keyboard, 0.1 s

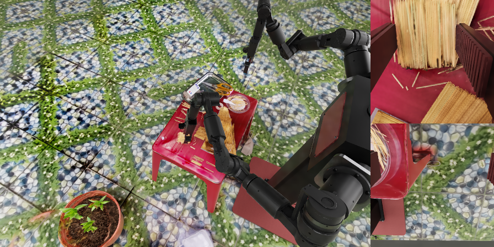R 392 1023 1047, 1 100 -2, 44 2 90, 86. L 12 1166 637, -14 99 0, -3 -1 100, 51. Camera 1192, 1 85 53, 100 -1 0

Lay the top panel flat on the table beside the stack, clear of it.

L> r4 x7
